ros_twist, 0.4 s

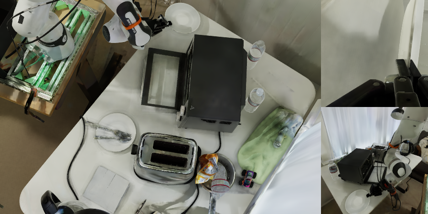R 425 290 63, 54 69 -48, 32 36 87, 5. Camera 719 -508 1449, -12 28 -95, 92 38 0

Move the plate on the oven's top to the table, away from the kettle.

twist: {linear: {x: 0.000, y: 0.001, z: -0.030}, angular: {x: 0.00, y: 0.01, z: 0.00}}
gripper: {position: 0.000}
